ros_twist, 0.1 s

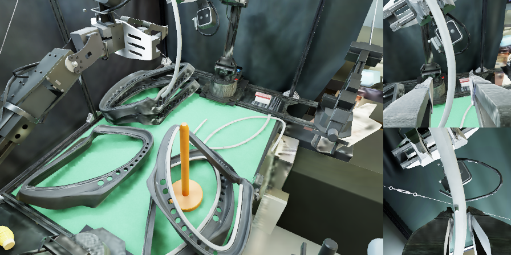R -19 16 585, -4 100 -3, -91 -3 40, 11. L -24 89 527, -11 -99 -4, -99 11 -2, 33. Camera -335 523 723, 34 -65 -68, -89 -47 1

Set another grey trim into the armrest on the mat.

right_twist: {linear: {x: -0.003, y: 0.014, z: 0.041}, angular: {x: 0.16, y: -0.02, z: 0.04}}
right_gripper: {position: 0.000}
left_twist: {linear: {x: -0.002, y: 0.000, z: -0.003}, angular: {x: 0.00, y: 0.00, z: 0.00}}
left_gripper: {position: 0.032}
